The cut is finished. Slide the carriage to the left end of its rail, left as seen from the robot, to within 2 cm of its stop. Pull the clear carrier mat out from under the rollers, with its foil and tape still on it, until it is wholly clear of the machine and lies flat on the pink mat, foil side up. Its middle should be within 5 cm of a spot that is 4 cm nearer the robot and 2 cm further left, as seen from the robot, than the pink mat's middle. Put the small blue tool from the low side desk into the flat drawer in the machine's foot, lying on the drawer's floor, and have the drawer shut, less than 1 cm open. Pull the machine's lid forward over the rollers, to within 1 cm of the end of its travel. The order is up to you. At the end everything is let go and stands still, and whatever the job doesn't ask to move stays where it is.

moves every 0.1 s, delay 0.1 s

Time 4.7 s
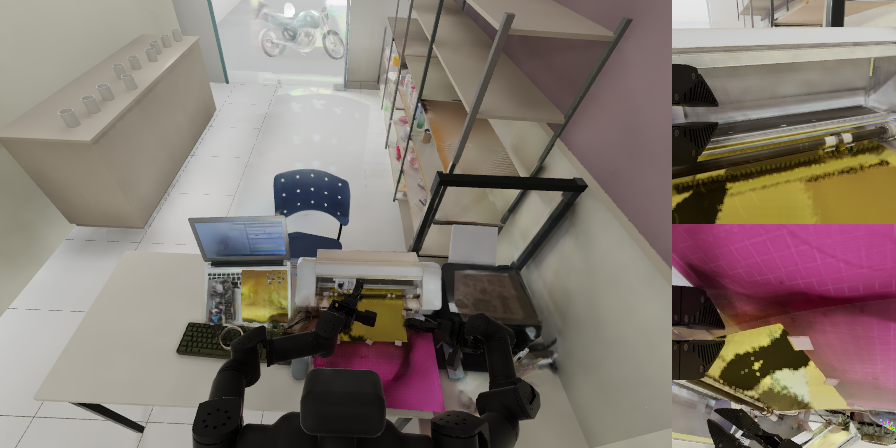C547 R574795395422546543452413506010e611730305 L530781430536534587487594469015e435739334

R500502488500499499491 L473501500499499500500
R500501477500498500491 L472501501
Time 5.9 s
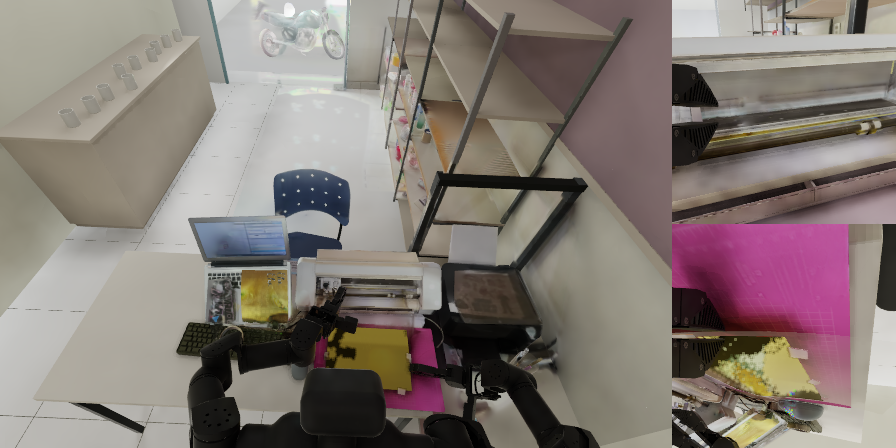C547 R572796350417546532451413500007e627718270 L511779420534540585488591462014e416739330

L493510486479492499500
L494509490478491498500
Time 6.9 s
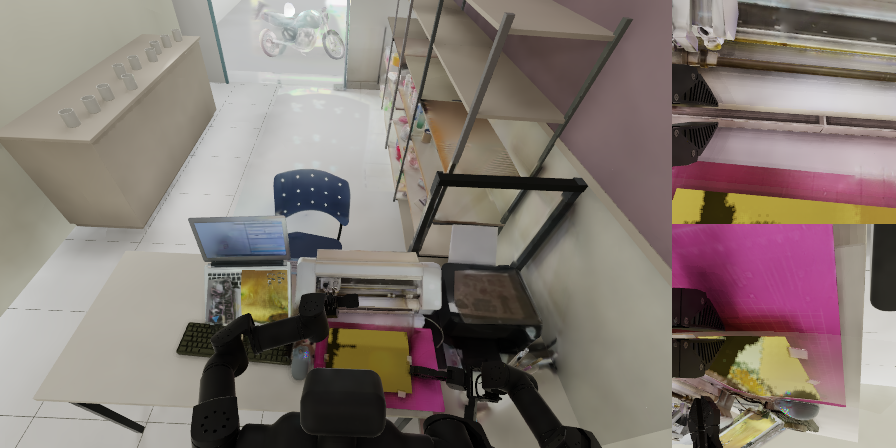C547 R572796349417546531451413500007e628717269 L504791407517589542506542409014e427732338

L500502499
hold
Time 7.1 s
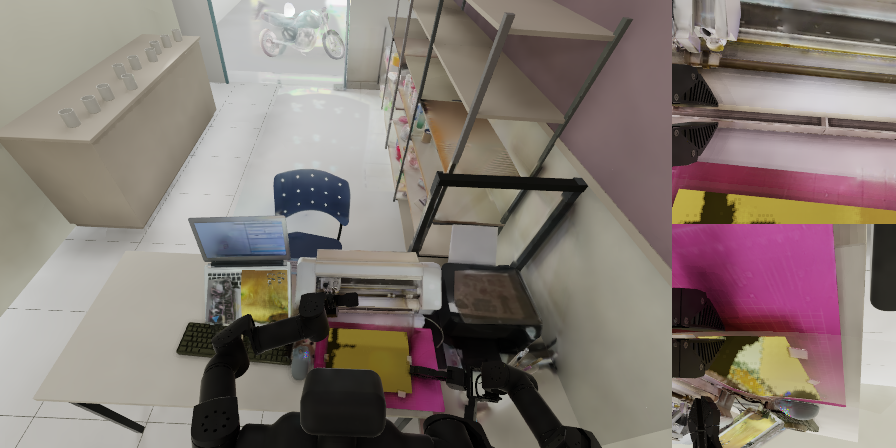C547 R572796349417546531451413500007e628717269 L503791407516589542506541409014e427732338

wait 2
R500500500500500500514 L500505499
R500500500500500500513 L499510499
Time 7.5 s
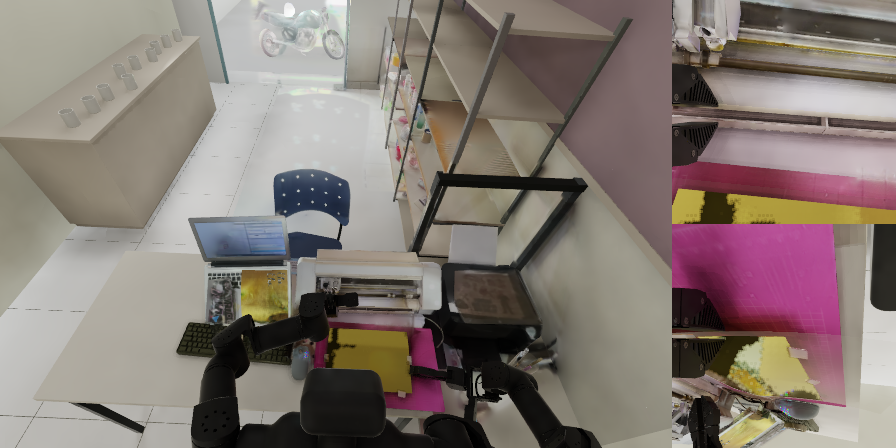C547 R572796349417546531451413500007e628717269 L503792407517589542506541409014e427733337

R500500500500500500511 L499513500
L499514500
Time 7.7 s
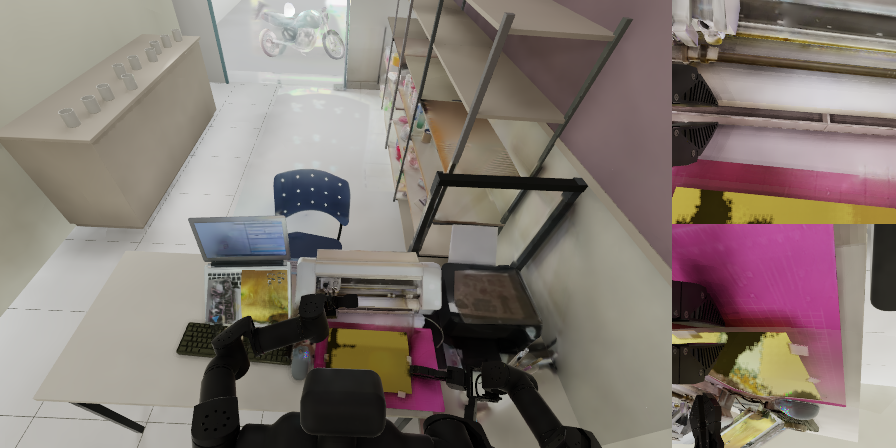C547 R572796349417546531451413500017e628717269 L503794407517589542506541409014e427734337

R507499497 L500511499
R515498493 L500509499
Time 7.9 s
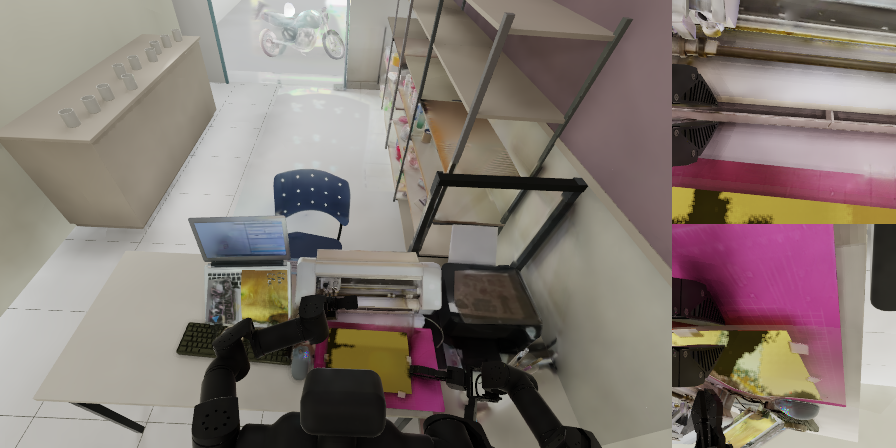C547 R572795349417546531451413499019e628717269 L503796407517589542506541409014e427735336

R516494496499503502500 L500506495
R511489499499505505500 L499504490
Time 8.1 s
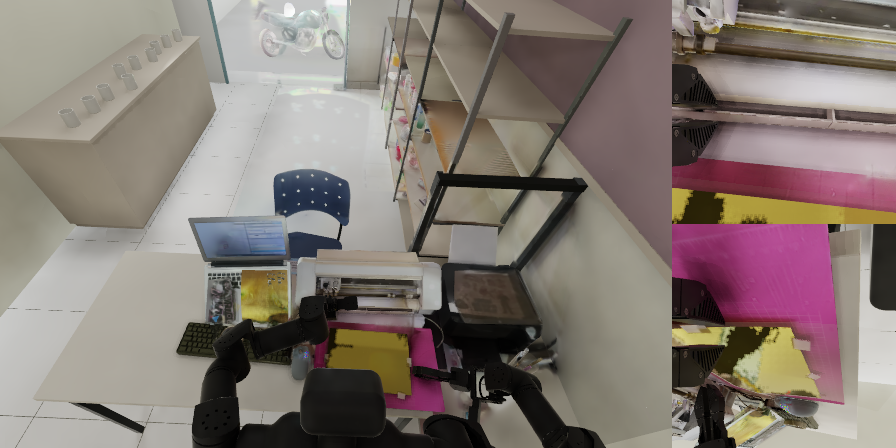C547 R575794348417545532452412500019e629715268 L503798407517589542506542409014e427736336

R501476510500511512500 L499501485
R493466519501517518500 L499501482
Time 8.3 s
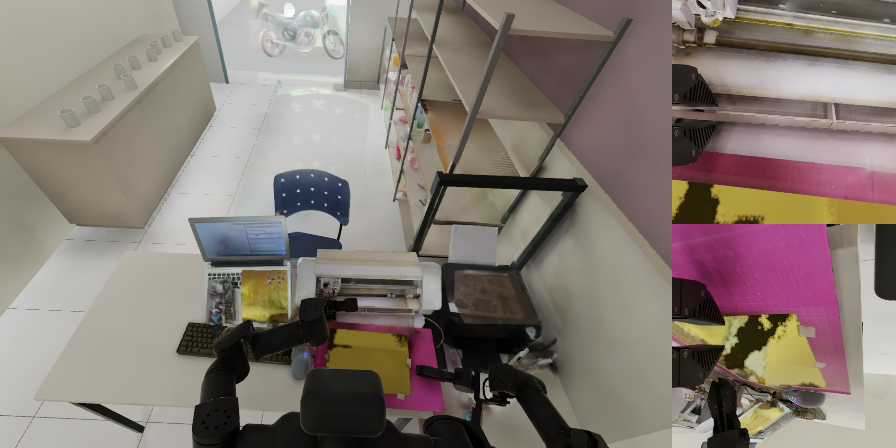C547 R576790349416540536458409502019e629715267 L503798405517589542507542409014e427736335

R491458524501522524500 L500501480
R491453526500524527500 L500501480
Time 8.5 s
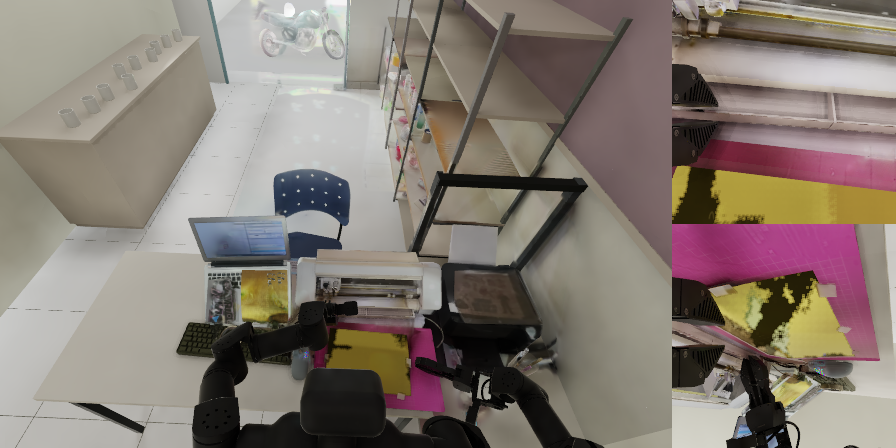C547 R574782354417527549472404506019e627717262 L503798402517589542507542409014e426737334

R501458524499526526500e485519464 L500501485
R511464521497527526500 L500501490
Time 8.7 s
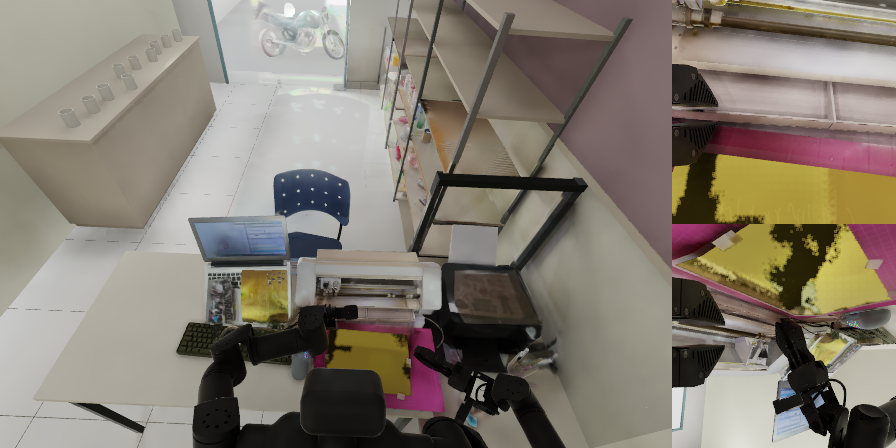C547 R573772360424510564493401508019e624722255 L503797399517589542507542409014e425738333

R525477515493527524500 L500498494e502504497
R536483513492527523500 L500494496e502502499
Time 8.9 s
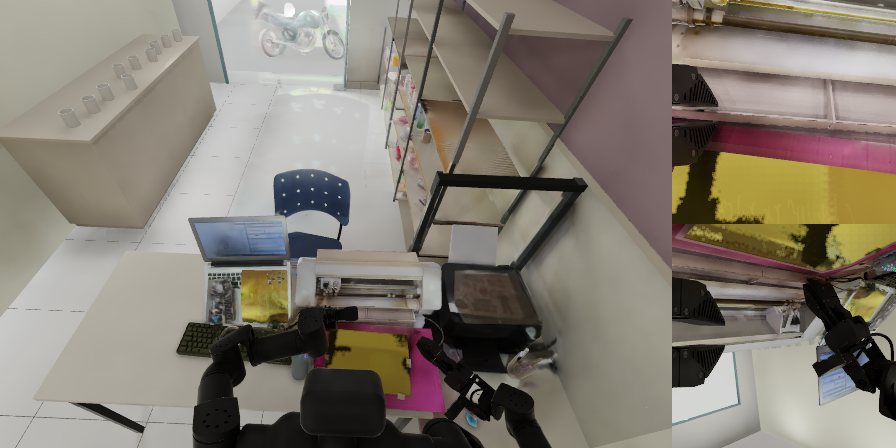C547 R577765365437499578514402510019e620725248 L503797397516589543507542409014e425738333

R546492509490528522500 L501487500
R551498505488528522500 L500480504
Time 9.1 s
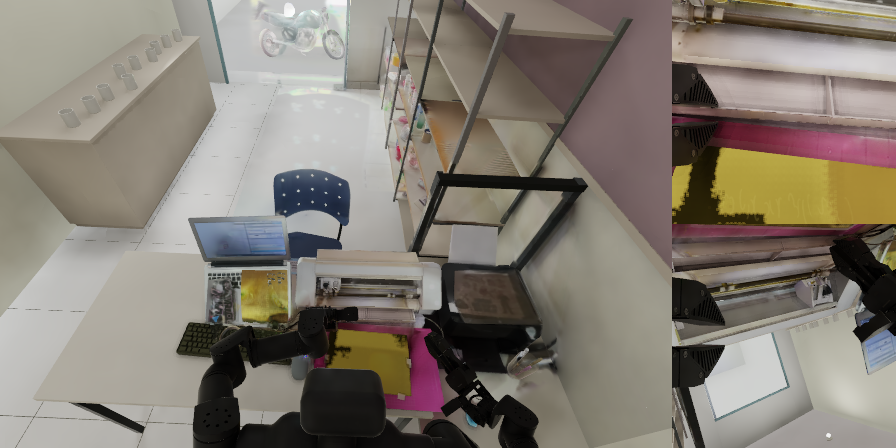C547 R586761368455495589533406511019e616727240 L503796396516590541506541409014e425738333

R552507495486527521500 L502473510505500500500
R549513489485525520500 L504470512509501500500
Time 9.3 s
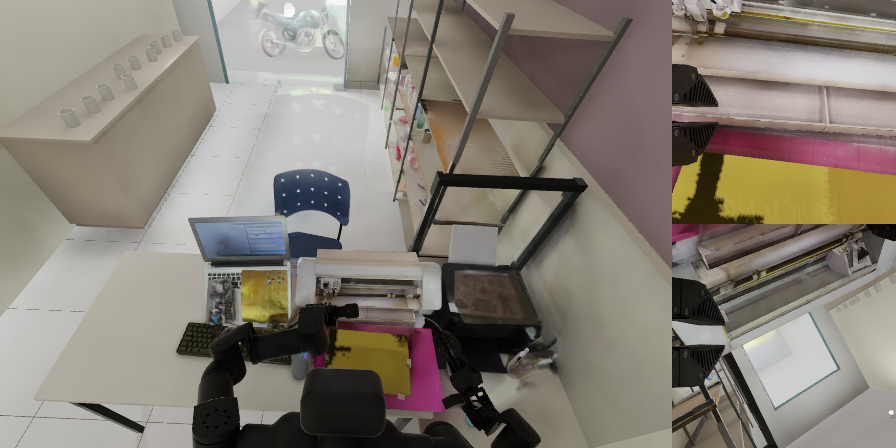C547 R598761369475498597550414511019e611727233 L503791398517589542506542409014e425736335

R546523479484524520500 L510474518520504500500
R544527473483523519500 L514479522529505500500
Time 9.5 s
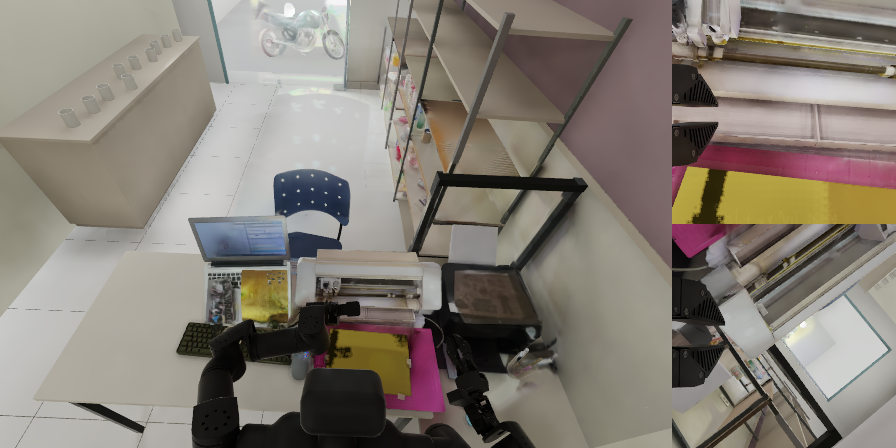C547 R608765366493506600564424509019e606726226 L505784402518584552506552415014e425735335

R541534465482522519500 L517487516530507500500e497530475
R537535461482521519500e476490473 L518487518531507500500e497531471
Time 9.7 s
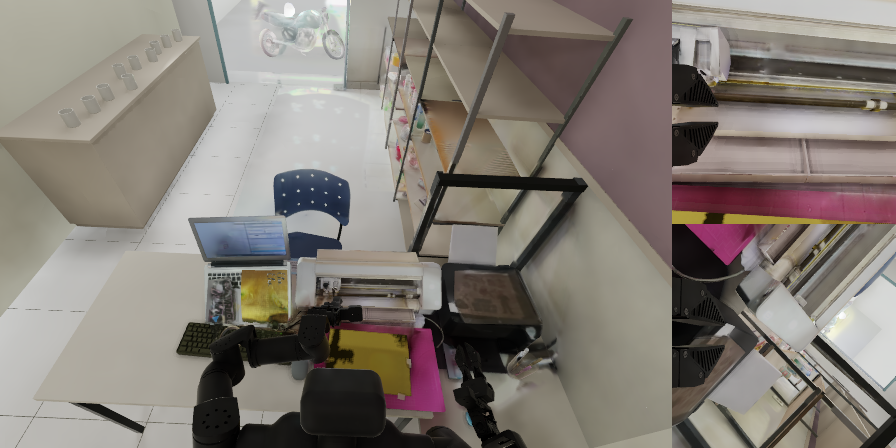C547 R618772360508519598576436506019e602724220 L508779407521569569503571429014e424739332

R529536456481520519500e475489474 L516490518531506499500
R522532454482519518500 L515487520532506499500
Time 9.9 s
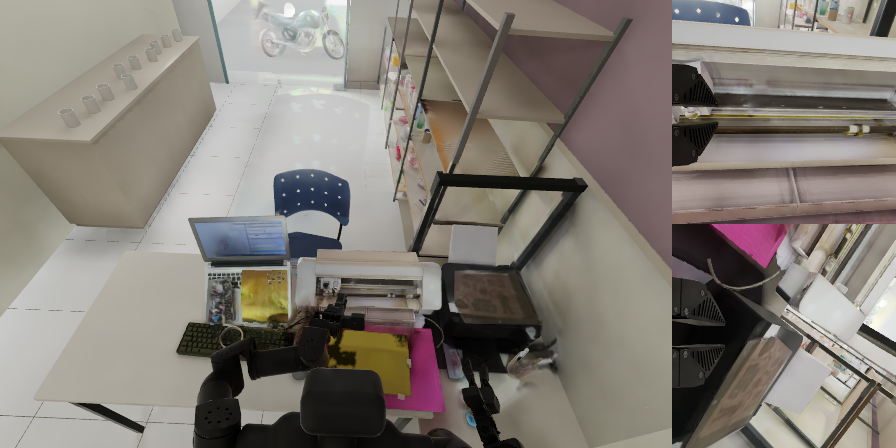C547 R625780351519535592586448502019e597721214 L513774412526549583501586449014e424745326

R512530450482518519500 L513489519529506500500
R505529447481517519500 L511490520527505501500
